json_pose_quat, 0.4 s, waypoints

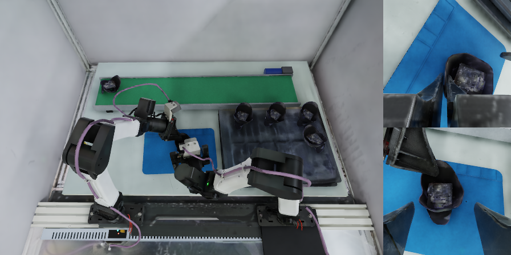R 230 45 71, 94 22 -25, 23 -97 4, 84. L 307 85 50, 18 -82 -55, -78 -46 43, 3. Camera -173 9 950, 50 2 -86, 1 -100 -2
{"right": {"position": [0.230, 0.045, 0.071], "rotation": [0.056, -0.784, -0.106, -0.609], "gripper": 0.084}, "left": {"position": [0.307, 0.085, 0.050], "rotation": [0.386, 0.808, -0.348, 0.278], "gripper": 0.003}}

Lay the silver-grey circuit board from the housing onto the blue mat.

{"right": {"position": [0.268, 0.058, 0.033], "rotation": [0.067, -0.780, -0.089, -0.616], "gripper": 0.085}, "left": {"gripper": 0.000}}
